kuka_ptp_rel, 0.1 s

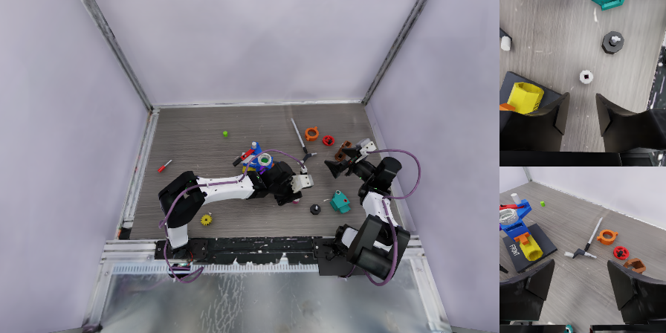R joints -29 63 23 28 -64 -12, 309 -301 175, 80 59 -9, 59 -81 1, 88. L joints -63 106 69 -8 10 14, 193 -124 78, 15 -69 -70, -98 -17 -4, 45. Camera -164 11 956, 49 2 -87, -1 -100 -3

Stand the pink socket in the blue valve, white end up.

R: GRIP(89.1)
L: PTP_REL {A1 -0.08, A2 0.03, A3 -0.02, A4 0.10, A5 -0.12, A6 -0.04}
L: GRIP(46.3)
